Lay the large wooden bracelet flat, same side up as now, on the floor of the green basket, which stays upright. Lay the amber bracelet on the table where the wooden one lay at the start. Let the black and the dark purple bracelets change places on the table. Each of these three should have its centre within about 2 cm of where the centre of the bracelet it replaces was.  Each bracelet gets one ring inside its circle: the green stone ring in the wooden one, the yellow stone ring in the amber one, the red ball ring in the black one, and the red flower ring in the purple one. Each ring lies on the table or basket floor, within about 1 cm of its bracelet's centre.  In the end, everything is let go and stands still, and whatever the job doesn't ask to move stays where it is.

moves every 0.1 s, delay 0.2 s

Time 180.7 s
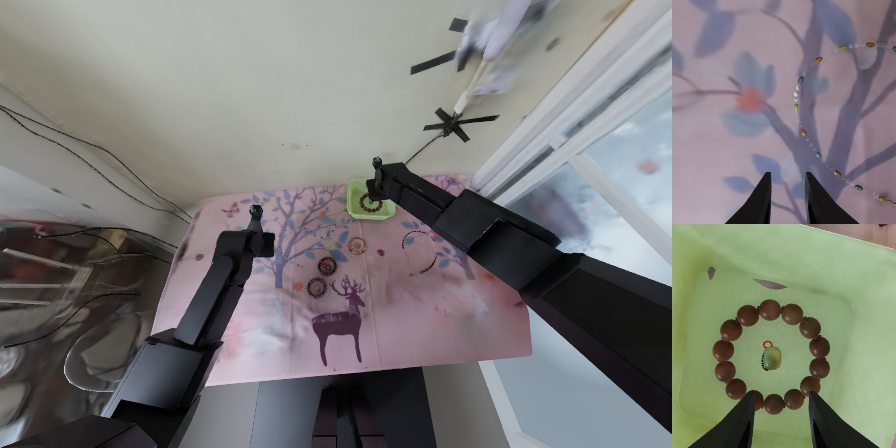C560 R538637354496597525598500517032e588573284 L447633306500593537600500499020e419598216

R543502469504496501500
R537500474504497501500e535502463
R520494487504498501500e520501477
R509495493503499500500
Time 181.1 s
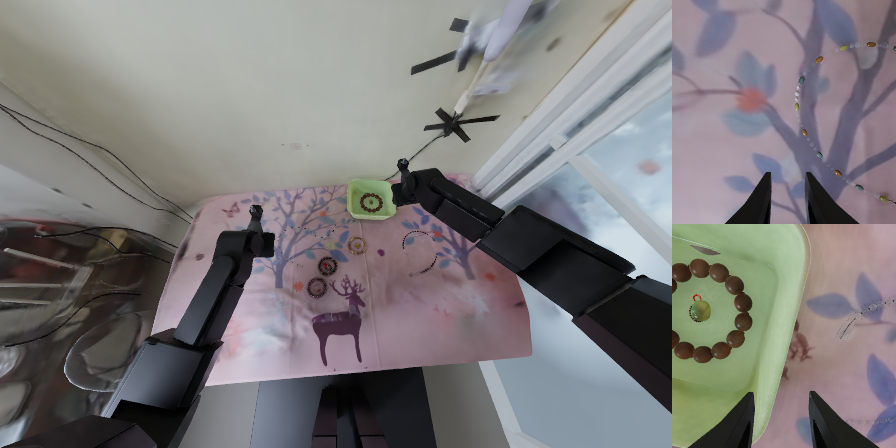C560 R558631346493594534598499521032e607571272 L447633306500593537600500499020e419598216

R502495498
R501497498
R502499498
R503499498
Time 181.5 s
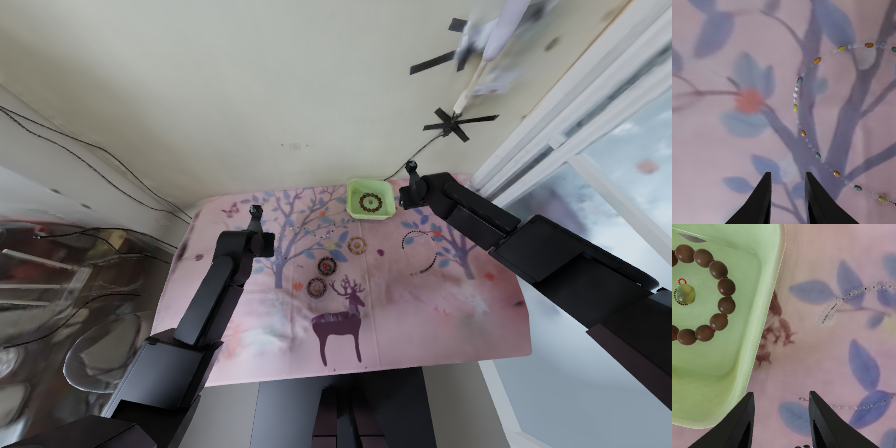C560 R561630344492593536598500522032e611571267 L447633306500593537600500499020e419598216

R502499498
hold
hold
hold
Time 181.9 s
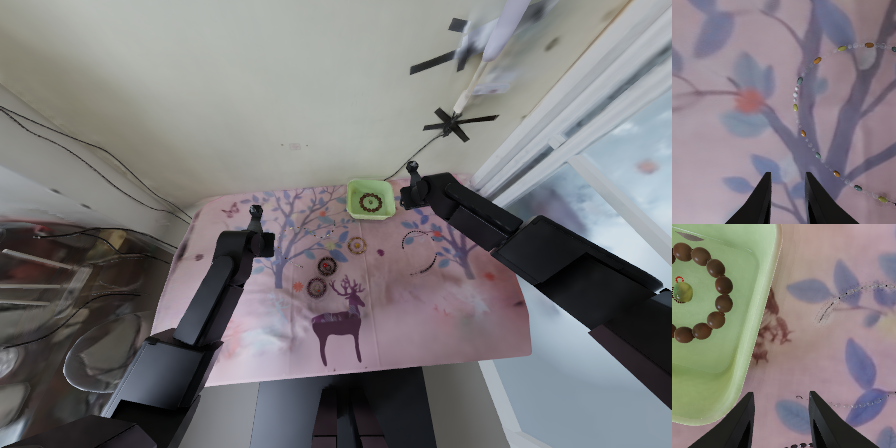C560 R562630344492593537598499522032e612571266 L447633306500593537600500499020e419598216

hold
hold
hold
hold
